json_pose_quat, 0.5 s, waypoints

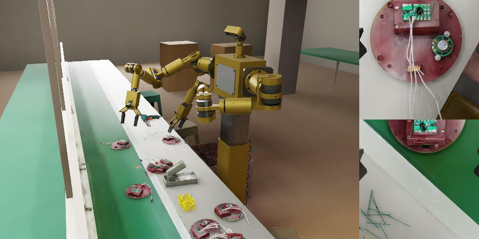R 593 -241 114, 26 24 -94, 67 -74 0, 89. L 313 -143 78, 23 -40 -89, -87 -49 0, 91. Camera 946 1673 856, -33 -88 -34, -94 35 0
{"right": {"position": [0.593, -0.241, 0.114], "rotation": [0.065, -0.918, -0.353, -0.167], "gripper": 0.089}, "left": {"position": [0.313, -0.143, 0.078], "rotation": [0.118, 0.840, -0.488, 0.204], "gripper": 0.091}}

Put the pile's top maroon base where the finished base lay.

{"right": {"position": [0.593, -0.240, 0.114], "gripper": 0.091}, "left": {"position": [0.304, -0.118, 0.112], "rotation": [0.119, 0.840, -0.487, 0.207]}}
